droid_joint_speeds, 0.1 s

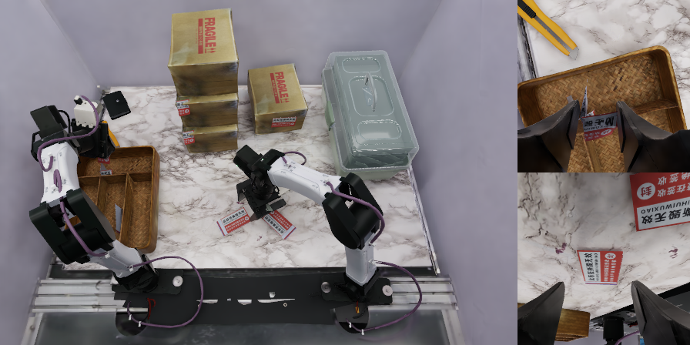R joints 48 112 83 -57 -5 105, 221 19 53, -3 11 -99, -83 -55 -3, 68. L joints 33 91 73 -34 29 30, 363 465 156, 70 -11 -70, -13 -99 2, 38. Camera -133 -19 982, 46 1 -89, 4 -100 1

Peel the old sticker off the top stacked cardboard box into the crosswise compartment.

[-0.01, 0.01, 0.01, -0.01, 0.01, -0.02, 0.15, 0.00, 0.00, 0.00, 0.00, 0.00, 0.00, 0.62]
